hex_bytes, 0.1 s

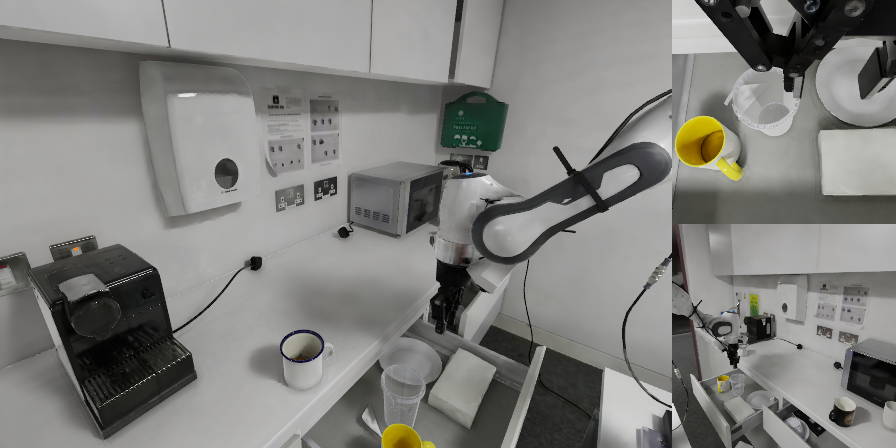R 247 468 586, -3 100 -6, 66 6 75, 48. Camera 547, 0 35 94, 100 0 0

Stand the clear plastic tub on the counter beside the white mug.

85C7CD89380180C7EF83B
